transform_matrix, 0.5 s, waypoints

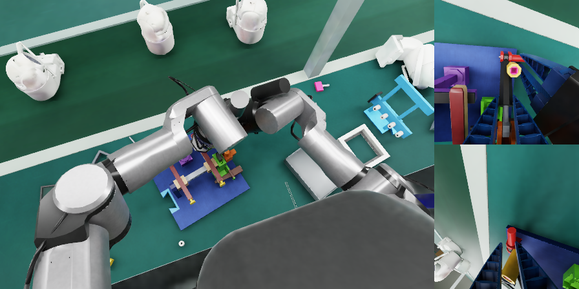R 482 -85 51, 40 46 -80, -84 -17 -52, 19. L 421 -65 93, 23 -3 -97, 30 -95 10, 20. Camera 144 23 878, 31 -11 -94, -33 -95 0
right matrix: 0.372 -0.840 0.395 0.482 -0.872 -0.171 0.459 -0.085 -0.317 -0.516 -0.796 0.051; gripper: 0.019
left matrix: 0.927 0.298 0.226 0.421 0.313 -0.949 -0.032 -0.065 0.205 0.101 -0.974 0.093; gripper: 0.020

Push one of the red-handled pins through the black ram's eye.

right matrix: 0.365 -0.845 0.391 0.468 -0.877 -0.171 0.450 -0.104 -0.313 -0.507 -0.803 0.073
left matrix: 0.927 0.298 0.227 0.421 0.313 -0.949 -0.033 -0.066 0.205 0.101 -0.973 0.093; gripper: 0.000
